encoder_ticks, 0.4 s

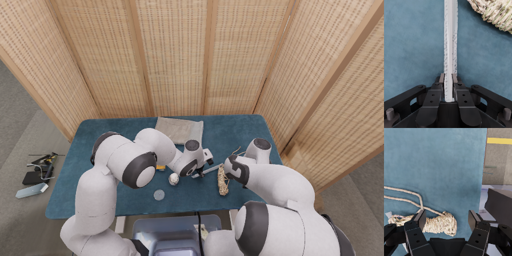R joints -1 -19 -15 -163 -6 144 29, 345 -337 142, 0 2 -100, -99 -11 0, 64. L joints -26 27 -12 -130 4 166 -22, 436 -116 23, 8 -16 -98, -89 -45 0, 10. Camera -113 -68 1098, 64 1 -77, 4 -100 2
2035,1832,1878,197,1974,3683,2377,64,1751,2358,1914,565,2095,3937,1796,10

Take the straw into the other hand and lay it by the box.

2099,1841,1924,212,2038,3670,2433,63,1801,2339,1899,557,2081,3922,1845,0
